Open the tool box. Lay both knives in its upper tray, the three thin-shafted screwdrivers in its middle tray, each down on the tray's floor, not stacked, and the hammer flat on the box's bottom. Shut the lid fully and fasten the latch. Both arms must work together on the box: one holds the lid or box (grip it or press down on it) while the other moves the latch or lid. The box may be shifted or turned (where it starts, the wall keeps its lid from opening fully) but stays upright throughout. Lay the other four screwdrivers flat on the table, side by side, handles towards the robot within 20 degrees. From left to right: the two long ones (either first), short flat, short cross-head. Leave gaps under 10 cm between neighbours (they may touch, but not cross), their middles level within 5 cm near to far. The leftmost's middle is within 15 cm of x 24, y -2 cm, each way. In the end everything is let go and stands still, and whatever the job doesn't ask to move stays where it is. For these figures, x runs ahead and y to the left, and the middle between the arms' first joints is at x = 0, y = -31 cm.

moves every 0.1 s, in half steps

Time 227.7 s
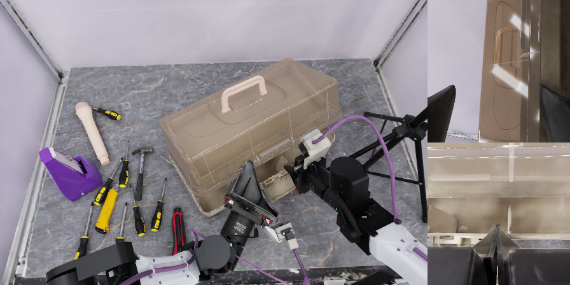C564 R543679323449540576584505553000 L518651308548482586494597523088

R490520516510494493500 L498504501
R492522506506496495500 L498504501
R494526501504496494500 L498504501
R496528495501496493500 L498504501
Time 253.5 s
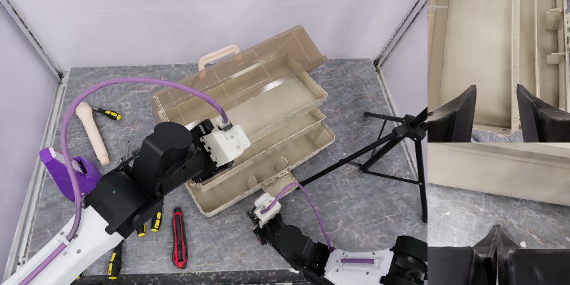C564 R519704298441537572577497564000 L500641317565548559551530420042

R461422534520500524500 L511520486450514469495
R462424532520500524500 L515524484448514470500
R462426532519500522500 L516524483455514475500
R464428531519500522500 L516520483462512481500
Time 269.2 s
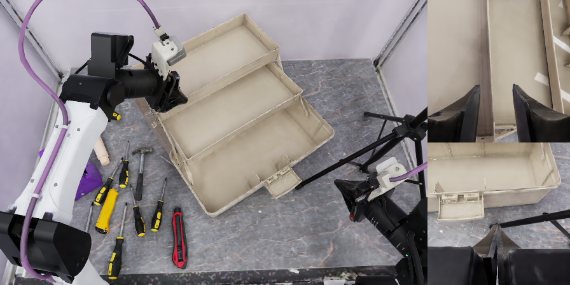C564 R565656303456527586589496546000 L481643353576550542551495414034

R531484494489528505500 L505496506
R527486496491524504500 L505496506
R523486498491520504500 L504496505
R520490499493518503500 L504498503
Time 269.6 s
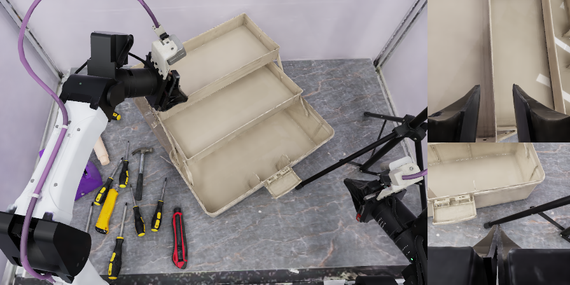C564 R569653303465528589593498537000 L481642354576549543551496414034

R515492499493516503500 L503500501
R513492500495514503500
R513490500495512503500
R513488500495512503500
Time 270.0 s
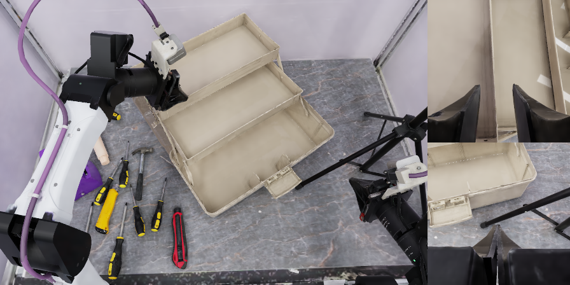C564 R571651302470528591595498532000 L481642354576549543551497414034

R509492500495510503500
R507498501495508503500
R504506503495506503500
R502506504495504503500
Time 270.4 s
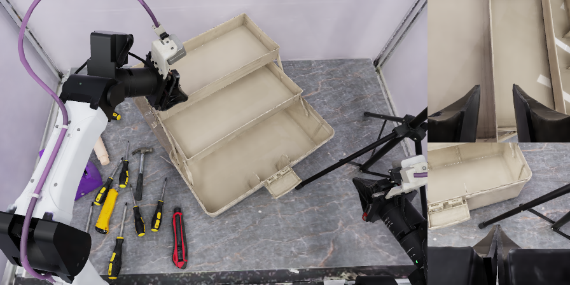C564 R572649302473528592596498529000 L481642354576549543550497414034

R499506503
R499506503
R499504503
R502504504
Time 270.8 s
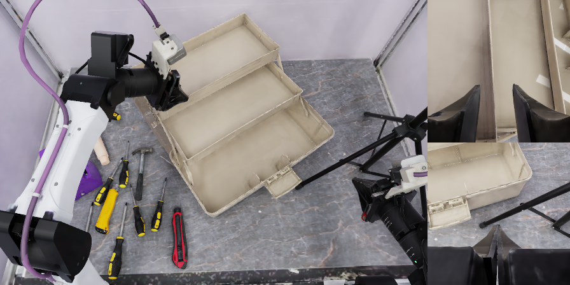C564 R572650302473529592596500528000 L482642354577549542550496414034

R502502504
hold
hold
hold
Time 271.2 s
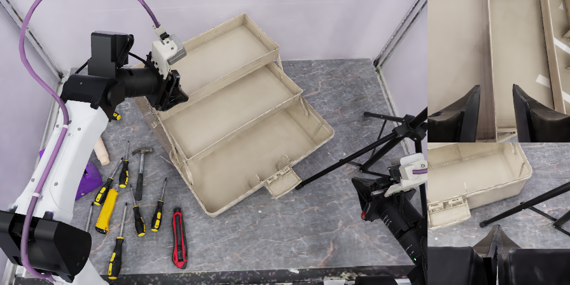C564 R572650303473530592596500528000 L482642354577549542550496414034

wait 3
L489498492498494501500
L477498484496488502500
L453496467495476503500
L431484453495466504500
L430464456503464505500
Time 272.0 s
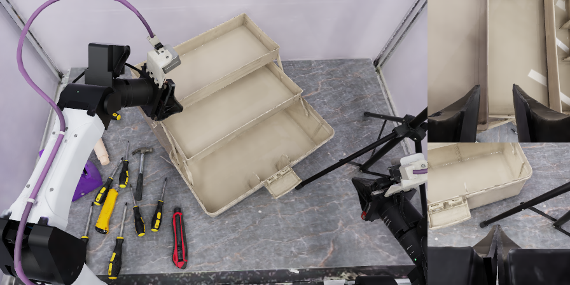C564 R572650303473530592596500528000 L477647349573553544557490418034

L424454457508460507500
L422468457504456509500
L429492463499458507500
L432518468497454508500
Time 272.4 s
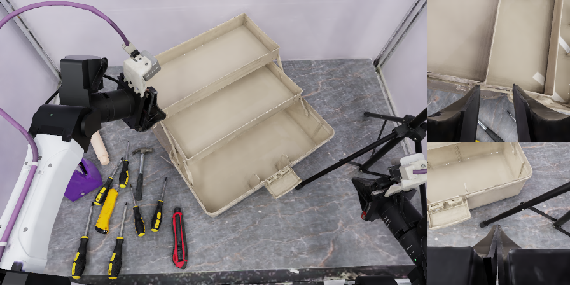C564 R572650303473530592596500528000 L467644342563555555569492428034

L437540475497452508500
L446544479497456508500
L447546487500456509500
L449544496504454509500
